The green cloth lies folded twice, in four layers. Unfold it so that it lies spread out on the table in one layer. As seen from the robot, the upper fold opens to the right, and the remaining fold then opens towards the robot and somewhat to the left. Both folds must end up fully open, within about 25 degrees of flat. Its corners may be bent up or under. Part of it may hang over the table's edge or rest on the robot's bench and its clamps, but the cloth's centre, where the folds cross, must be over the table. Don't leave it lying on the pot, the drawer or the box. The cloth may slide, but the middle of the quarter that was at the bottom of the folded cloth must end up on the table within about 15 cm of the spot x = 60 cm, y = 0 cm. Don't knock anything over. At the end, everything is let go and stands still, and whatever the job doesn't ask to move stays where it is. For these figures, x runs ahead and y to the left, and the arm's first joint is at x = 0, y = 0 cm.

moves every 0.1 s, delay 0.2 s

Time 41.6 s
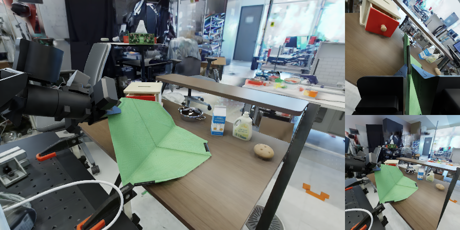C525 R463548357558544569577442472005

R492512504497494509500
R492513504496494509500
R492513504496494510500
R493514503496494511500
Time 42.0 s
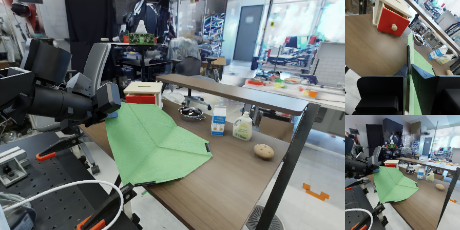C525 R460552358547553571585451481005

R494513503496494510500
R494512503496495509500
R495512503496495509500
R495512503497496510500
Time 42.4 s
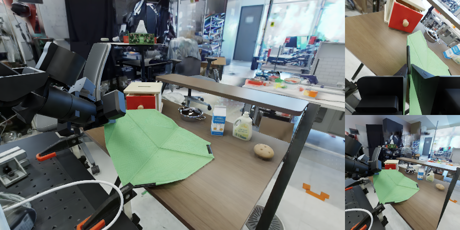C525 R458556359534562571592462489005

R497508502498497506500
R498507501497498505500
R498508501497498506500
R497509502497498506500
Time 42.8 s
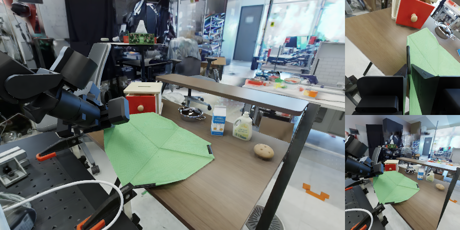C525 R457560360525567570596471494005

R498509501497498506500
R498507501497498505500
R498507501498498504500
R498506501498499503500
